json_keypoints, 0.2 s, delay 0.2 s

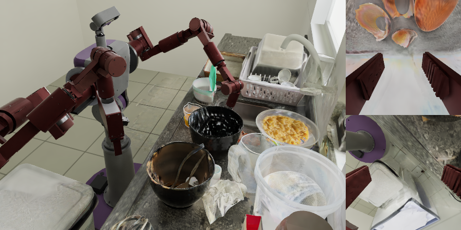R 281 -416 388, 2 -1 -100, 67 -74 2, 92. L 534 196 64, -21 4 -98, -1 -100 -4, 49. Camera 699 -1010 975, -28 78 -56, 94 34 0
{"right": {"points": [279.1, -414.1, 507.6, 243.6, -374.5, 386.4, 319.2, -457.1, 389.0]}, "left": {"points": [559.0, 191.7, 181.4, 533.4, 161.8, 63.0, 534.1, 230.4, 65.4]}}

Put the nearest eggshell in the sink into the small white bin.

{"right": {"points": [278.9, -414.2, 507.4, 243.5, -374.7, 386.0, 319.2, -457.2, 388.8]}, "left": {"points": [558.8, 191.1, 170.7, 533.9, 160.9, 52.2, 534.4, 230.0, 54.6]}}
